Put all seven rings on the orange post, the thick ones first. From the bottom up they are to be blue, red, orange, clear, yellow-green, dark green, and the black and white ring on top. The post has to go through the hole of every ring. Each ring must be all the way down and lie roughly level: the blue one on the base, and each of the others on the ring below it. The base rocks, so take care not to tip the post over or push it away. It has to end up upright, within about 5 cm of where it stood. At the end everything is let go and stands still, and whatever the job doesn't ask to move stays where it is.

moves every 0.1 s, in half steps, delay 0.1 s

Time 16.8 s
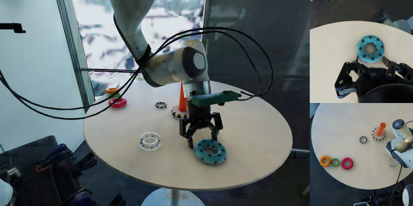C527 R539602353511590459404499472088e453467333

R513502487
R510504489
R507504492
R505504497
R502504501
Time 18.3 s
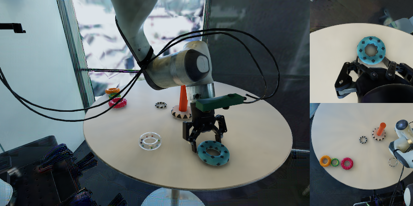C527 R541603350512591461404500472088e454467332

R497496501
R497496501
R498496499
R498496499
R498496499
R498496499
R498496499
R499496497
hold
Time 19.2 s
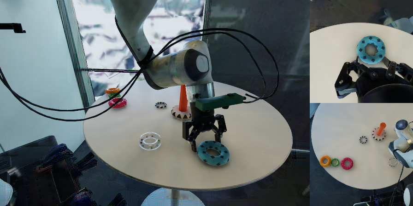C527 R541603351511591461404500472088e454467332

hold
hold
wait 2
R501500498499500502495
R501500498499500502495
R501500496500500500491
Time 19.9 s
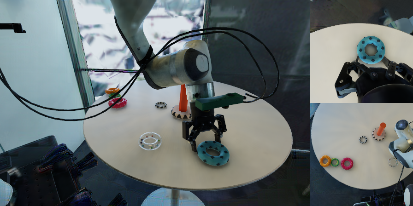C527 R541603350511591461404500472086e453467332

R502500494500500500494
R502500494500500500494
R502502494500500500495
R501502496
R499502497
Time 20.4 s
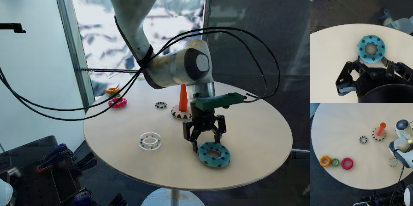C527 R541602350511591461404500473080e453466332

R499504497
R499504497
R499504497
R501504498
hold
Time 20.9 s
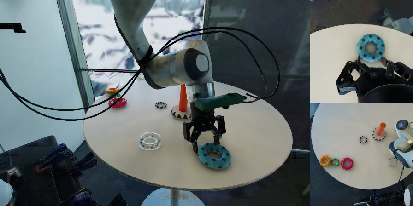C527 R541602350511591461404500472078e453466332

hold
hold
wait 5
R501502503500498500484
R501500503500498500484
R501500503500500500485
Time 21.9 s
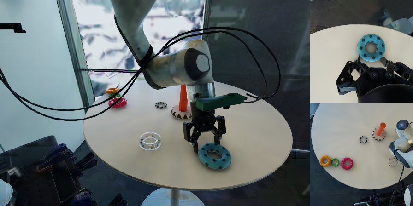C527 R541602349511591461404500472077e453466332

R501500503500500500486
R501484503500498500487
R501470503500498500487
R498434512502494501489
R496398520502490501489
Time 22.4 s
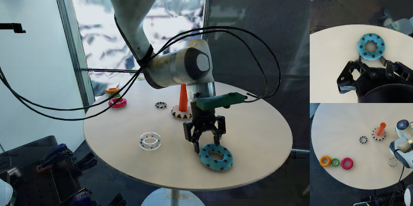C527 R542601350512591461404500471072e452465331

R487362540501488503491
R473338554501488504491
R463330568501486504491
R458332575501486504490
R454344586499484504490
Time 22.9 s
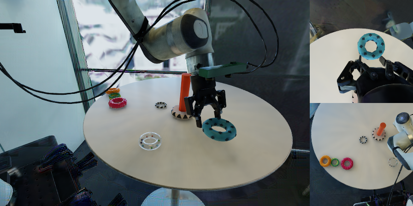C527 R542579359515592464407501463071e445457329

R453356596499484504490
R456380608499484504490
R458400613498484506490
R462426614498486506490
R466444615498486506490
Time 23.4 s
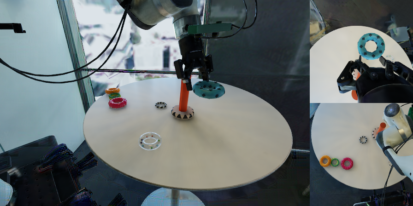C527 R535555378519592466412501452071e436450330

R469462618499488504490
R472474623501488504490
R473490626501490504490
R475500626498490506490
R479508613498494506490
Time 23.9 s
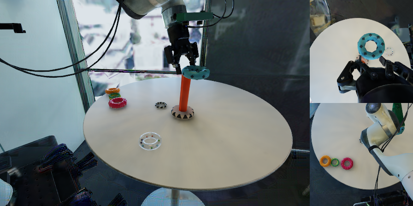C527 R529549399522592469418500443071e435452336

R483510602499494504490
R492506575
R496502556
R500496532
R502492520
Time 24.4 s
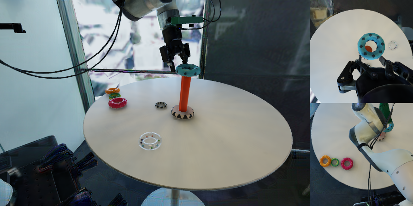C527 R525552413522593471421499439071e437457343

R500492513
R498490512
R497492509
R497492509
R497494509
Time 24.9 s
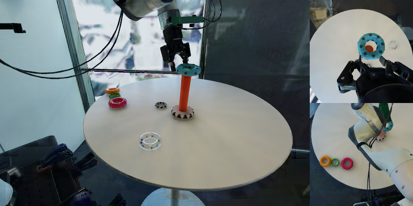C527 R526551414522593470421499439071e438459344

R497496508
R498500506
hold
hold
hold
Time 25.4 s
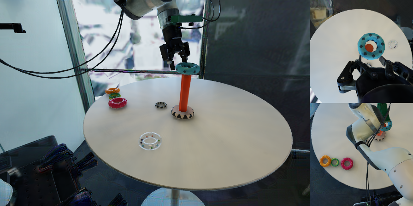C527 R525551416521593469420498439071e438460345

hold
hold
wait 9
R499500504
R498502506
R497502508
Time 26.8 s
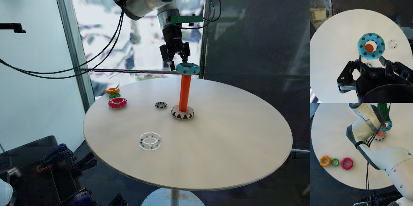C527 R525551416521593469420499440071e438460346

R499504508
R500508506
R500520506
R501532504
R503544505
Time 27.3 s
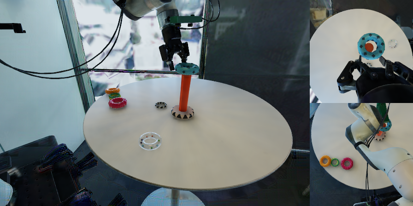C527 R525551416521593469420498440071e438460346

R503552505
R504554506
R504554506
R504562506
R504572506
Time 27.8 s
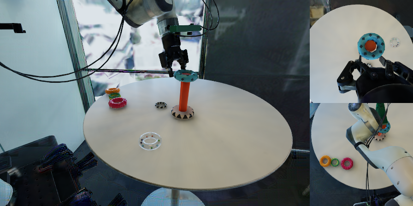C527 R524559417520593469419497441071e440463347

R503582505
R505588504
R505590504
R505590504
R504588506
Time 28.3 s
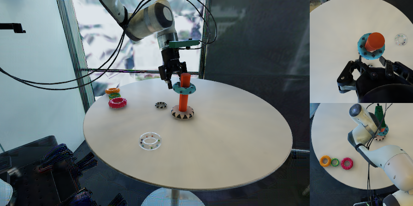C527 R523572417519593469419497441071e442466349

R504588506
R504582506
R504580506
R504562506
R506548506
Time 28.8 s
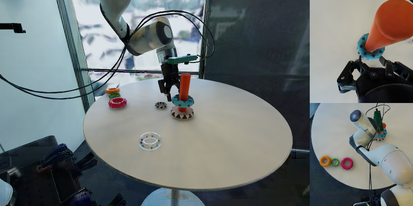C527 R523588417519593468419497441071e445473352

R508530507501496496517
R508518507501496496517
R510510508501498496517
R510506508501498496509
R510506508
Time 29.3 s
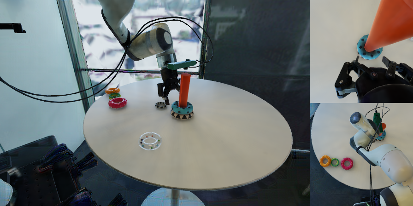C527 R522593417519593468419497441088e445475353

R510508508
R508508507
R507508504
R503506503
R501502503
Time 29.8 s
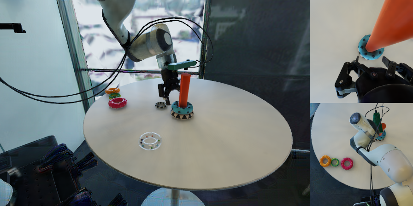C527 R523593417521593469420498440088e446475353

hold
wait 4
R490494511
R482490523
R455484546
R431480561
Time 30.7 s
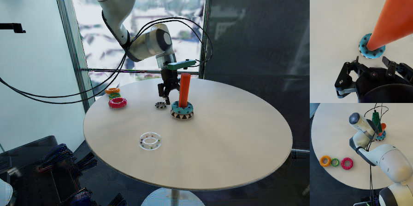C527 R523593419522593469420499440088e446476354

R391484563497508501500
R361488557496514501500
R339494546496518501500
R329496534497520503500
R322496521497522503500
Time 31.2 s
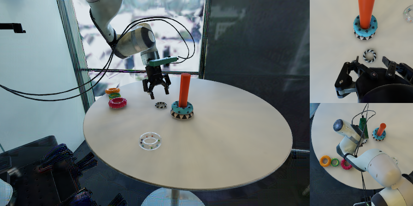C527 R506592433523592469418501443088e439476360

R320494514496524505500
R321492512496524505500
R321490512494524504500
R331490509495522503500
R342490506495520503500
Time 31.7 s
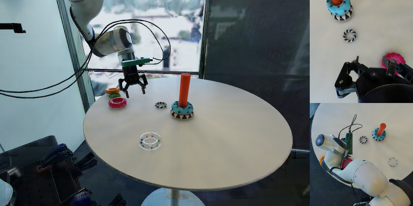C527 R474595442520592466412502453088e429474365

R367490500495518503500
R389488497496516505500
R422486489496512505500
R446486486496510505500
R466486480496508505500
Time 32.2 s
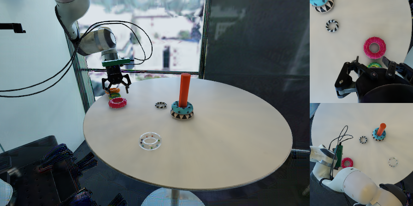C527 R451596447518592464408503461088e422473369

R476486477496506507500
R480486477496504507500
R482486477496504507500
R482486477496504507500
R482486477496504507500
R485486480496502505500
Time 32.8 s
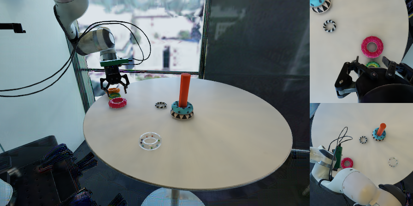C527 R448595447517591463407502463088e421473369

R490488486
R495492490
R497498495
hold
R502504501
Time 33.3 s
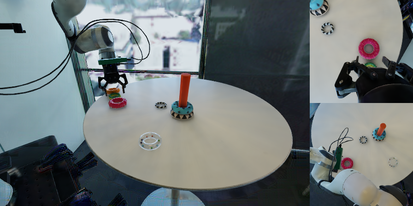C527 R446593445515591462407500464088e420471368

R503504503
R503502505
R503502505
R501502504
R501502504
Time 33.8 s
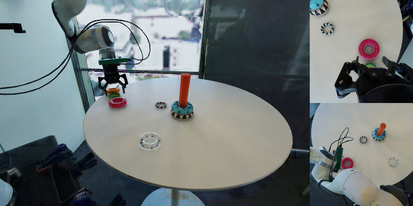C527 R446594444515591461407500464088e421471368

R501502504
R501502504
R503502505
R503502505
R503502505
R503502505
R501502504
R501504504
R501504503
R501504503
R502516501
R503530499
R503546497
R506558494
R509550491
R515538488
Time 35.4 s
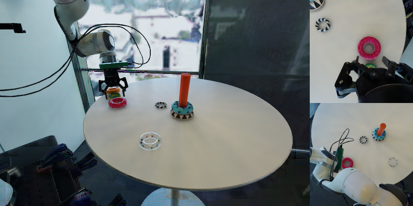C527 R446599444513592462407498464088e422473369

R518520485
R518506483
R517500480500500494500
R516502476500500494500
R516502472500498494500
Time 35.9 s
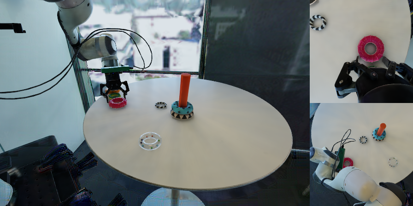C527 R447603444512592462407497465088e423475370

R516502465500498494500
R513502466498498493500
R513502468498498493500
R511502472498498493500
R511502474498498493500
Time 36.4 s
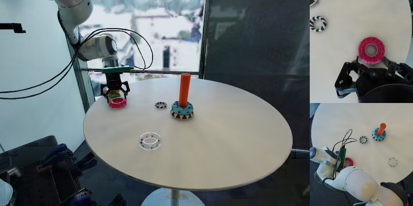C527 R448603443512592463406498465088e423474369

R511502474498498493500
R511502474498498493500
R508502477
R506502481
R505500485
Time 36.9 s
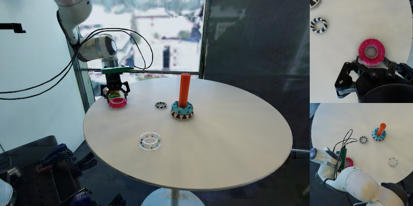C527 R448603441513592462407499463088e423473368

R503500491
R501500496
hold
hold
hold
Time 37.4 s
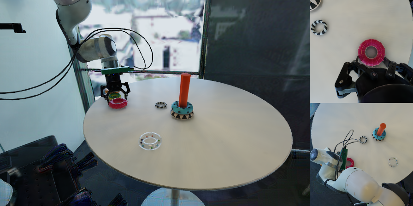C527 R449603439514591462407499463088e423472368

hold
R500500500500500500495
R501500498500500500495
R501498496500500500490
R502498494500500500491
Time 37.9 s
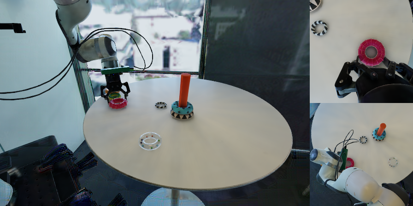C527 R449603439514591462407500464087e423472368

R503496492500500500486
R503496492500500500486
R503494492500500500480
R502492494500500500480
R504492495500500500475
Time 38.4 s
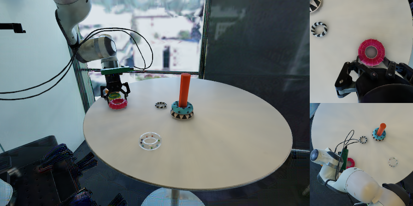C527 R449603438515591462407500464087e423472367

R504490495500500500475
R503490497502500501475
R503490499
R502476501
R503462503
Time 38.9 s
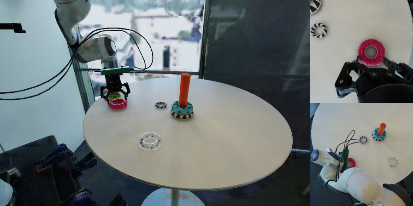C527 R450603437515591462407500464087e423470367

R515428501502496501490
R524398497501492503490
R550370483501490504490
R570354473498486506490
R583348465499486508490
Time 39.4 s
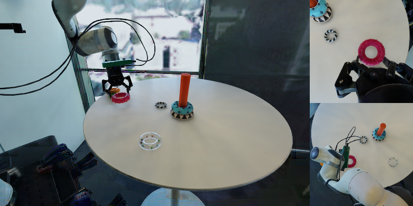C527 R456592437517591464408502462087e422465362

R587350461499486508490
R589358460499486510490
R587366460499486510490
R593382461498484512490
R599392463498484512490
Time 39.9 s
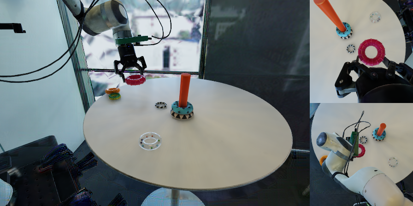C527 R477567429521591465411503455087e423455352

R602412466498486512490
R602426471501486511490
R601444475501486511490
R601454477499486510490
R604466478499486510490
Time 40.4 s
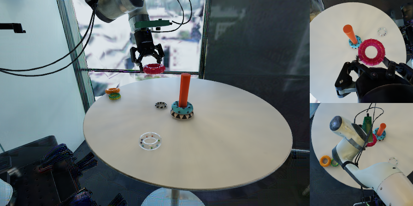C527 R498553421522592467414502449087e427452345

R608476481499486510490
R611490484499486508490
R614500487499488508490
R604506492500488506490
R595508500502488507490
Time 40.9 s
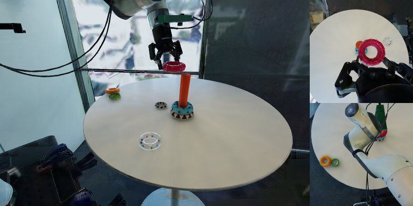C527 R515550413521592467417499445087e432454344

R573506508503490505490
R554502514501490504490
R534498520501492503490
R522496522501492503490
R515494520501494503490
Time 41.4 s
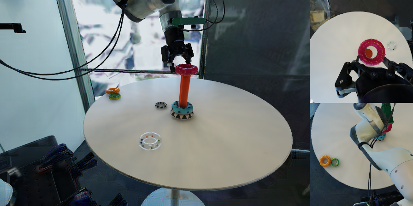C527 R527553410521592468418498442087e437458344

R513492519501494503490
R513492519501494503490
R513492519501494503490
R511494516
R506496513
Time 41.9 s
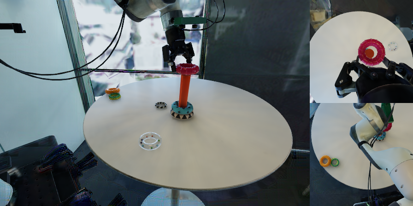C527 R528552411521592468419498441087e438459345

R499498508
R495498503
R494498500
R494498498
R497498497
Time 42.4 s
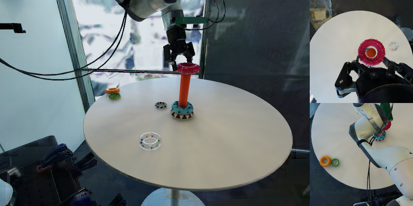C527 R529552413521593469420498440087e439461346

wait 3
R497502497
R495502496
R495504496
R493506496
R491512495
R491516495
R491528497
R492538497
R496546501
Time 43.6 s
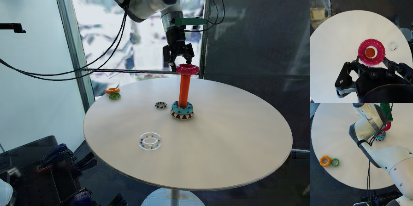C527 R528553412520592468420496440087e439461346

R497550503
R499554504
R501556503
R501566503504502495490
R504576501502502494490
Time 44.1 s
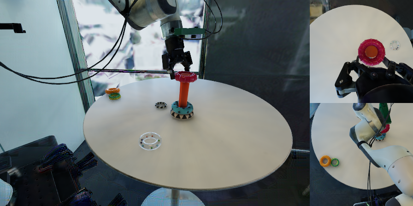C527 R527562413519593468421495439087e440463347

R504582499502502494490
R504586499503504492490
R504586499503504492490
R504586499503504492490
R506580500501502492490
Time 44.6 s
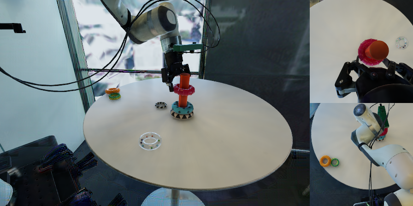C527 R526576413518593468421495439087e443467349

R506576500501502492490
R506558500501502492490
R506544500501502492490
R508524501501502492514
R508514503501502492500
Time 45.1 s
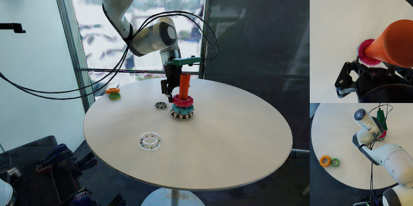C527 R525588413517593468421494439087e446472351

R509506503501502490500
R509504503501502490500
R509504503501502490500
R508504501501502492500
R504506499500502494500
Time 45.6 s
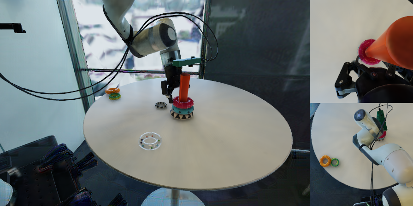C527 R526589413519593469420496440088e446473351

R501506498
hold
hold
hold
hold
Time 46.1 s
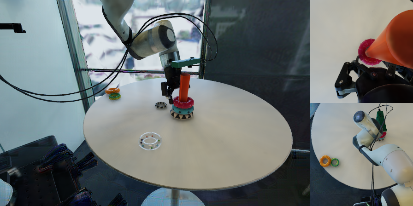C527 R526590413521593468420497440088e445473352

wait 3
R491492514
R483488526
R460482550503502499500
R444476568503506499500
R428478571512536496500
R417480565522564492500
R410488554530584491500
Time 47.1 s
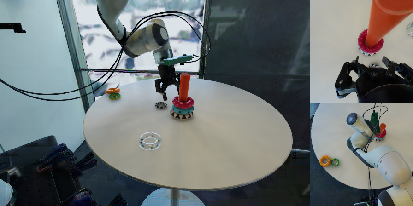C527 R519588423522593471415503447088e442472355

R409492546532594492500
R406496541532598494500
R403498537532600494500
R403500537531600496500
R402498535528600497500
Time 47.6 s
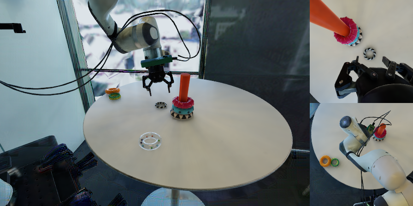C527 R504589434515597480401516505088e437470357

R402498535528602499500
R404496535525602500500
R404496535524604504500
R404496535522604505500
R404498535521604507500
